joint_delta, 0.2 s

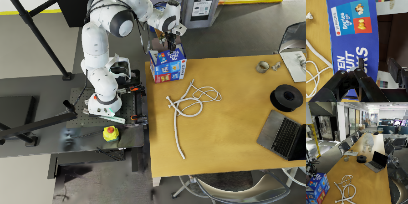R joints 36 11 5 -126 -8 135 35, 416 341 266, 1 -9 -100, -20 98 -9, 45. Camera 259 -599 1319, 2 45 -89, 100 -4 -1

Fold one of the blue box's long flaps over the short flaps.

R481519511479553568450499
